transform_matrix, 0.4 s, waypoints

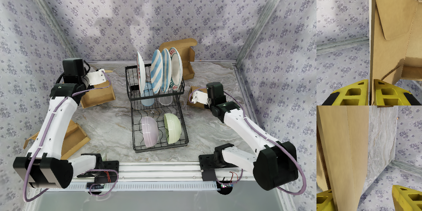R 313 -298 149, 74 -23 -63, 62 -15 77, 49. L 365 324 287, 78 23 -58, -56 -16 -82, 2. Camera -141 9 852, 50 -3 -86, -6 -100 -1
right matrix: 0.274 0.616 0.738 0.313 0.961 -0.153 -0.228 -0.298 -0.028 0.772 -0.634 0.149; gripper: 0.049
left matrix: 0.284 -0.556 0.781 0.365 -0.959 -0.162 0.233 0.324 -0.003 -0.815 -0.579 0.287; gripper: 0.002

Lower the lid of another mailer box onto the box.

right matrix: 0.289 0.392 0.873 0.302 0.956 -0.154 -0.248 -0.288 0.037 0.907 -0.419 0.138; gripper: 0.040
left matrix: 0.529 -0.590 0.610 0.366 -0.849 -0.357 0.390 0.322 -0.012 -0.724 -0.689 0.285; gripper: 0.000
